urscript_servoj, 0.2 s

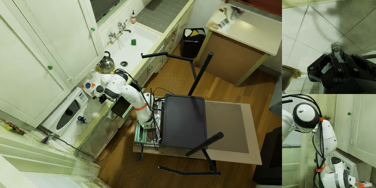R joints -7 31 -22 -131 -56 190 67, 541 -215 20, 33 -21 -92, 55 84 1, 27. Camera -25 549 1644, 5 -46 -89, -99 -11 0
servoj([-0.1170, 0.5431, -0.3876, -2.2900, -0.9801, 3.3124, 1.1691])
rq_move(176)

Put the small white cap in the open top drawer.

servoj([-0.1874, 0.3130, -0.3416, -2.5382, -0.9898, 3.2342, 1.1315])
rq_move(254)
